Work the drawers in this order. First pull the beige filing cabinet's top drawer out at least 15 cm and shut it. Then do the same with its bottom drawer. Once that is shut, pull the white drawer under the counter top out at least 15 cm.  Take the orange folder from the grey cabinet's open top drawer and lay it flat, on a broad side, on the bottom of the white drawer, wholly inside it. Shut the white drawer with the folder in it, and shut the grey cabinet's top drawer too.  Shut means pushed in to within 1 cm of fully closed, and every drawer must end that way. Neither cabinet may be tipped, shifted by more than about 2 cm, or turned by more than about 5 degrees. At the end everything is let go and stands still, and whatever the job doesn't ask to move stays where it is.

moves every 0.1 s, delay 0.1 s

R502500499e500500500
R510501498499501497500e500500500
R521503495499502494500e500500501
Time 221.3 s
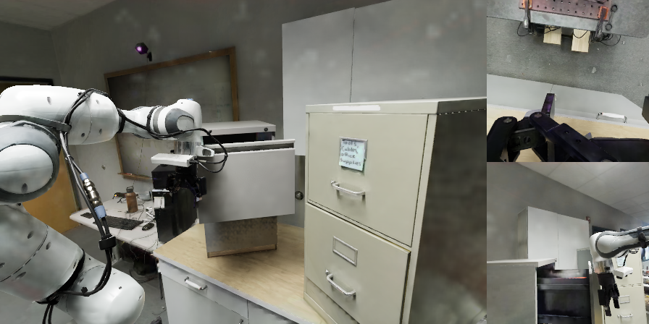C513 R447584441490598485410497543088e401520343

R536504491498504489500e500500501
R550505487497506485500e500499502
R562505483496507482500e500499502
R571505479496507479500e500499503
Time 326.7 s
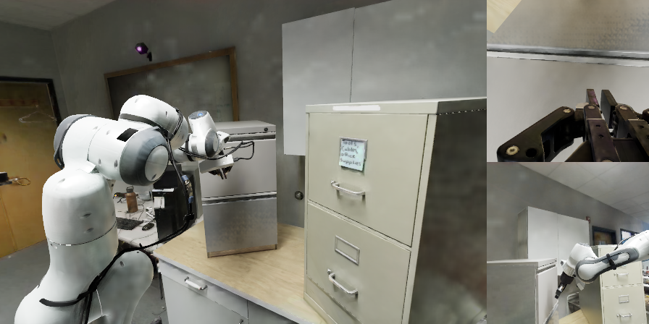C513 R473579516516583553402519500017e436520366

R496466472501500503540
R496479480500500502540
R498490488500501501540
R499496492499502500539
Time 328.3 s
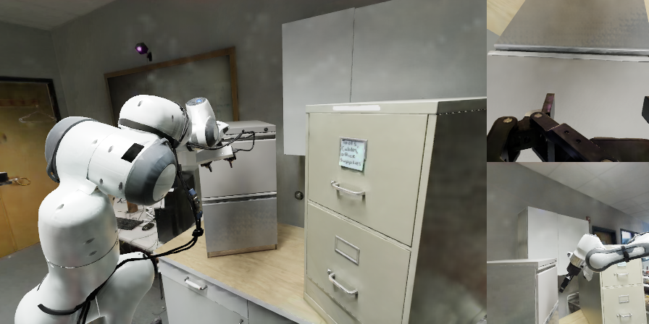C513 R472569507514583554401517500088e442522354

hold
hold
hold
hold
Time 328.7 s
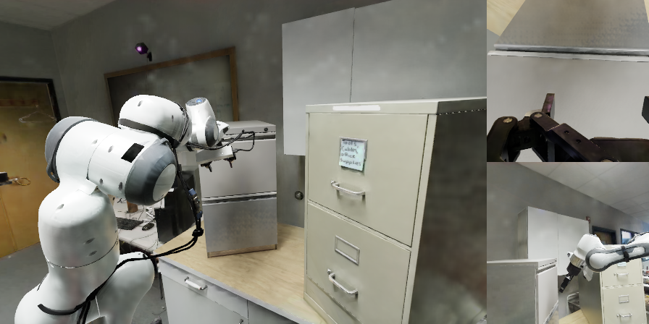C513 R472569507514583554401517500088e442522354

hold
hold
hold
hold
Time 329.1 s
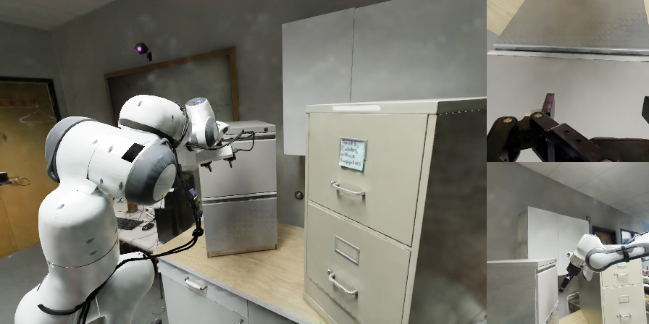C513 R472569507514583554401517499088e442522354

hold
hold
hold
hold
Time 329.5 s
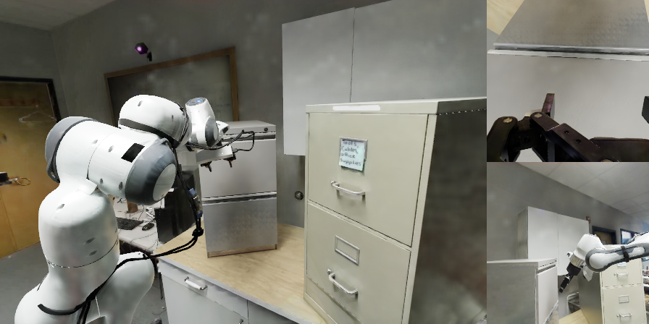C513 R472569508514583554401517499088e442522354

done
